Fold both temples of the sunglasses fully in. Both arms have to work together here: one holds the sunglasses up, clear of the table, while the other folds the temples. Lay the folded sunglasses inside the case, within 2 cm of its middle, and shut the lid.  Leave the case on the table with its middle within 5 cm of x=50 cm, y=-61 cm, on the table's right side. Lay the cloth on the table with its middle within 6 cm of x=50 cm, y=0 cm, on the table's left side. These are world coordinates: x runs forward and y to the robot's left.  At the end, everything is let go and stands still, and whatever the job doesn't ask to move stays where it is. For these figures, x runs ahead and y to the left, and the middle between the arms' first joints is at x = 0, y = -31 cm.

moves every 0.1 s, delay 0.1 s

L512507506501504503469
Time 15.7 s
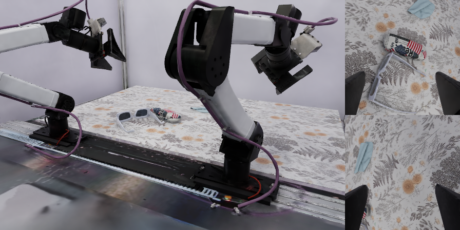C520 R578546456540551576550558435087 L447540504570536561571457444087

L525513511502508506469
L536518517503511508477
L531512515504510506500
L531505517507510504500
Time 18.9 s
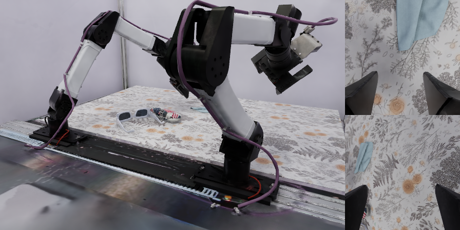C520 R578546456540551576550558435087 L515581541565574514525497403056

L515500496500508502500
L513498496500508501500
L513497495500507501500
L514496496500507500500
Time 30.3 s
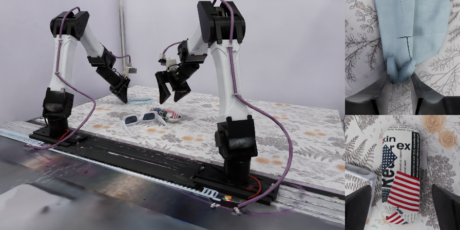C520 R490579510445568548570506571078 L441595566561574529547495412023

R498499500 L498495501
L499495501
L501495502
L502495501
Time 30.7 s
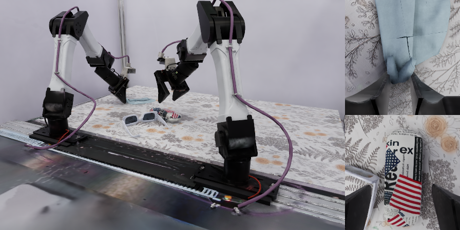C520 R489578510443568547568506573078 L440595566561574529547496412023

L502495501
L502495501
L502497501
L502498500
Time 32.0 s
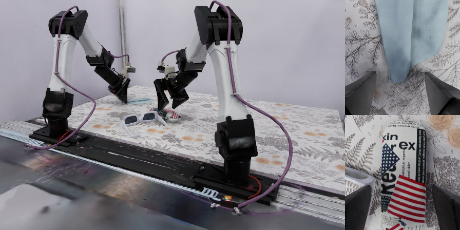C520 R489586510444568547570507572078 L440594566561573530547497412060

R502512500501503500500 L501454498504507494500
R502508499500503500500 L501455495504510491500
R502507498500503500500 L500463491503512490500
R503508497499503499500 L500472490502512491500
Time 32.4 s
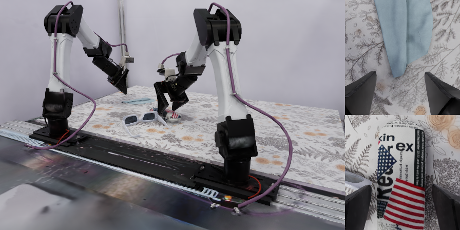C520 R488589511444567549570507571078 L441582566565570530543498410060

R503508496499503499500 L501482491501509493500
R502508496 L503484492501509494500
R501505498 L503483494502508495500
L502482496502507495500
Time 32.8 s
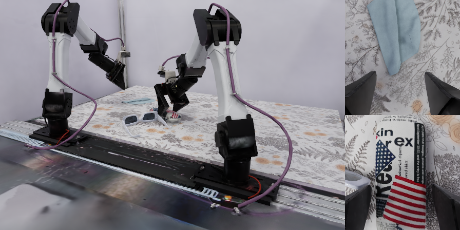C520 R489591510445568549571507570078 L441576563573564524535496406060

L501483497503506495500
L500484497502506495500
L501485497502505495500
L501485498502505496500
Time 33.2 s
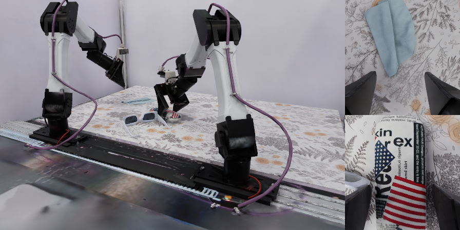C520 R489591510446568550572506569078 L441572563577560522530496405060

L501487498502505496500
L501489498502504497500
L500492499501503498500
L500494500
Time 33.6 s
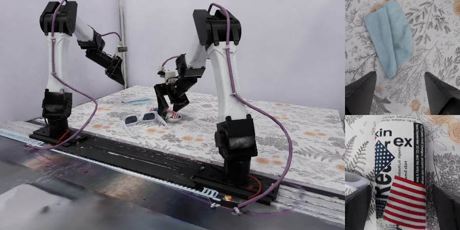C520 R489591510446568550572506569078 L441570562579558520527496404060

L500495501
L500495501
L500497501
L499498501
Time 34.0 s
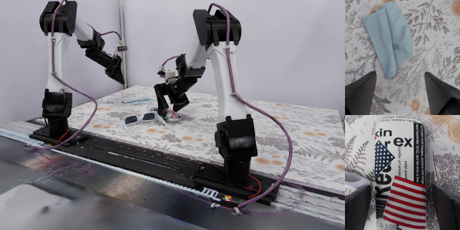C520 R489591510446568550572506569078 L441569562579558519526497403060

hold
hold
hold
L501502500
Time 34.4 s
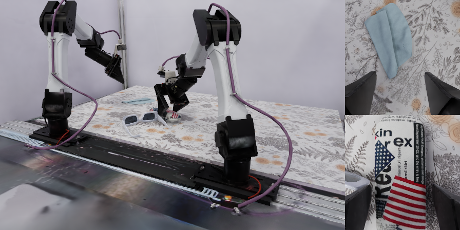C520 R489591510446568550572506569078 L441568562580557519525497403060

L501502500
L501502500
L501502500
L500502500
L500502500
L500502500
hold
L500502500
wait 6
R500499499500500500460 L500502500500499500520
R499499499500500500460 L500502500500499500520
R499499499500500500460 L500502500500500500515
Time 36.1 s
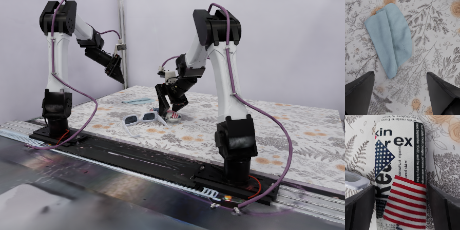C520 R489591510446568550572507569064 L441568562580557519525497403072

R500499499500500500460
R500487500500498500460 L511503489500504497500
R501476500501496500460 L521504478500508493500
R502465501500495500490 L530505468500511490500
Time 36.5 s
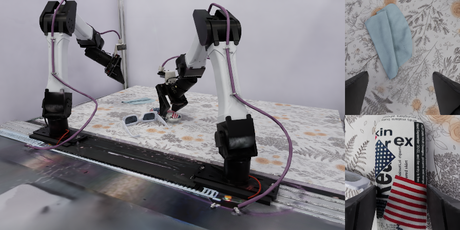C520 R489591510446568549572507569061 L441568562580556519525497403080

R505458504502492501490 L537501461501514488500
R507452508504490502490 L540492461504516487500
R511450510505489502490 L539484463506515486500
R521458511505487502490 L538483464507515485500
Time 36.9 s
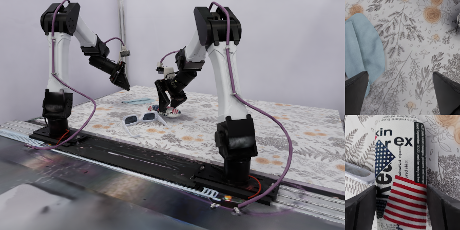C520 R488587509444571543567509573061 L450574552586551508515491402080

R528466512505485502490 L537486463506515485500
R530476511504482502490 L537488463505515485500
R531489511502480502490 L537488463505515485500
R530501508499479501490 L537488462504515484500
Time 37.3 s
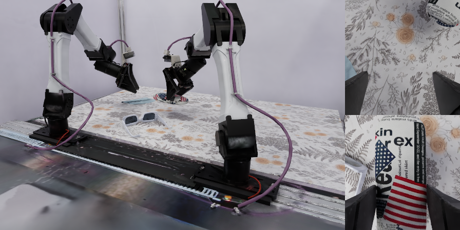C520 R496575514438568539558506582061 L462574541592540495498493400080

R529505504498478501490 L536487463505515484500
R525509500498478502490 L537492467504513485500
R521510498499479503490 L537497470505512487500
R514508494499483503490 L531497478504509490500
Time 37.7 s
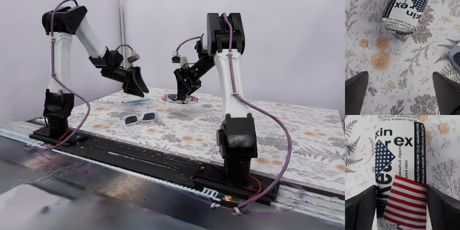C520 R505578519433569527543506590061 L473575530594528483484496401080

R507513491499485504490 L528507486503505493500
R503515491499488504490 L524516492501502495500
R501514494500490504490 L521523493
R501509497500493504490 L516517495
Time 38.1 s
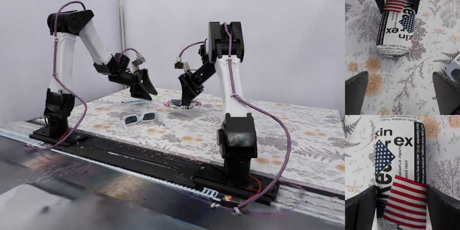C520 R508583518430569518531507595061 L481576526595523478477500403080

R502506498501494504490 L514512499
R502503500501495505490 L512509501503497500500
R502502500501496505490 L511513500502497501500
R502502500500497505490 L510515498500497502500
